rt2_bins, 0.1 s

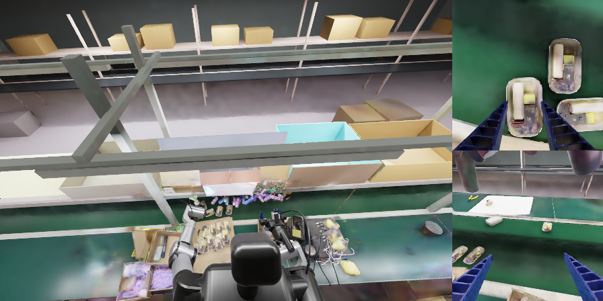R 441 -214 236, 95 16 -26, 17 -99 1, 103. L 548 300 19, 41 13 -90, 30 -95 0, 50. Camera -73 49 1337, 70 -1 -71, -4 -100 -3

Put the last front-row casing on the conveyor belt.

0 128 128 128 128 128 128 0 129 129 126 128 128 128 175
